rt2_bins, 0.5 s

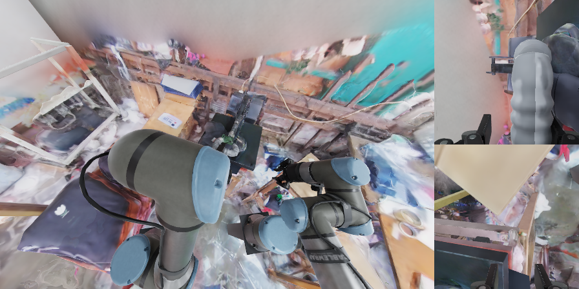R 229 -354 174, 31 11 -95, -86 45 -23, 40. L 389 -104 203, 86 -49 -14, -12 7 -99, 58. Camera 53 5 747, 55 -12 -83, -12 -99 7

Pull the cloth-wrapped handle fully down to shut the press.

0 129 130 123 127 131 125 138 128 128 106 125 123 128 87
